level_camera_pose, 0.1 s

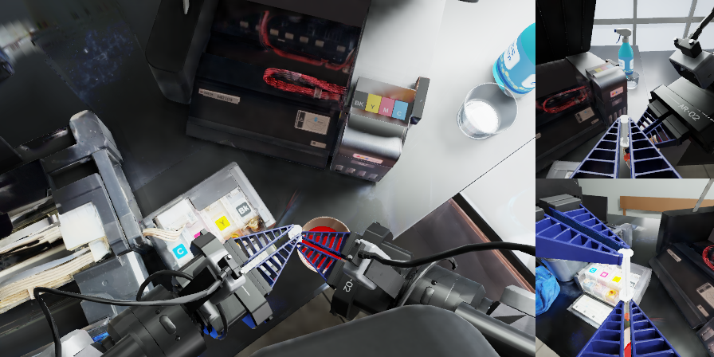R 40 806 88, -84 31 44, 47 0 88, 8. L 28 737 85, 77 20 61, 62 0 -78, 12. Camera 929, 0 98 20, 100 0 0
R510701272416531544547500588008 L507684271577520561562500422012

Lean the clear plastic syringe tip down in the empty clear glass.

R506701272415531542544500590000 L504685271575520563564500423000
